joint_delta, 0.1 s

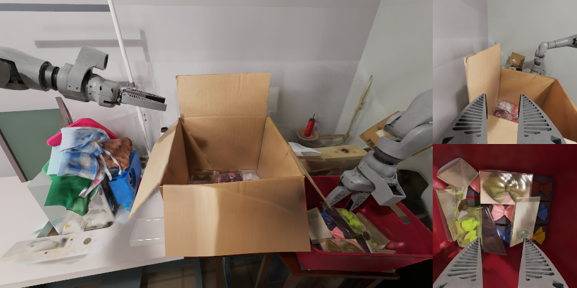R joints 70 -73 -137 -87 -58 65 13, 458 -410 113, 8 14 -99, -1 99 14, 84. L joints -55 82 98 -89 -74 18 -70, 564 198 469, 26 -90 -35, -95 -30 7, 68. Base. Camera 49 27 653, 84 0 -54, 0 -100 -1

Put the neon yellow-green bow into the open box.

R508466506523378526408492 L500500500500500500500501 B500500500
